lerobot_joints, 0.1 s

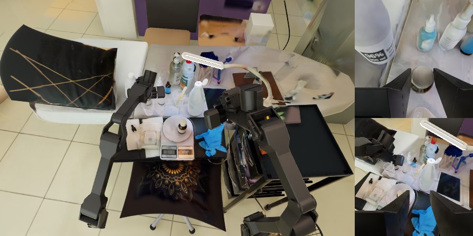R joints 25 81 100 -53 -4 -3, 348 -127 379, 71 41 -56, 50 -86 1, 26. L joints -14 146 133 -41 -16 -21, 622 202 83, 62 13 -77, 21 -98 0, 25. Camera -129 0 987, 56 2 -83, 8 -100 3
{"right_j1.pos": 25.3, "right_j2.pos": 81.1, "right_j3.pos": 99.6, "right_j4.pos": -52.9, "right_j5.pos": -3.7, "right_j6.pos": -3.1, "right_grip.pos": 30, "left_j1.pos": -13.8, "left_j2.pos": 146.1, "left_j3.pos": 133.2, "left_j4.pos": -40.8, "left_j5.pos": -16.2, "left_j6.pos": -20.8, "left_grip.pos": 29}

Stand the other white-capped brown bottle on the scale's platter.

{"right_j1.pos": 25.3, "right_j2.pos": 81.1, "right_j3.pos": 99.6, "right_j4.pos": -52.9, "right_j5.pos": -3.7, "right_j6.pos": -3.1, "right_grip.pos": 32, "left_j1.pos": -13.9, "left_j2.pos": 144.7, "left_j3.pos": 132.8, "left_j4.pos": -40.7, "left_j5.pos": -16.7, "left_j6.pos": -20.6, "left_grip.pos": 21}
